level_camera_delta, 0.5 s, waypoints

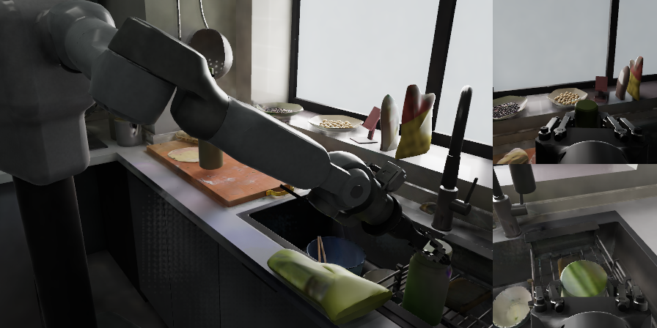R 374 455 698, 72 63 28, 36 0 -93, 65. L -118 194 1328, 92 25 31, 32 -1 -95, 33. Camera 553, 0 35 94, 100 0 0

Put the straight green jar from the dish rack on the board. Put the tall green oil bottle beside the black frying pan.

R489418512501499498459 L351446584502462498467
